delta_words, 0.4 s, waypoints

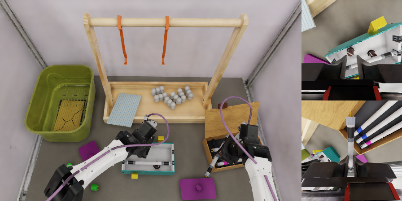R 303 914 265, -13 92 37, 79 33 -52, 15. L -36 950 294, 17 92 35, 91 -1 -41, 34. Camera 1050, 1 86 50, 100 -1 0

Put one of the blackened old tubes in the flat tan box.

R right 51 down 16 away 32 tipnear 1 cw 23 tipleft 1 close 15 L left 2 down 2 near 1 cw 1 tipleft 1 close 1
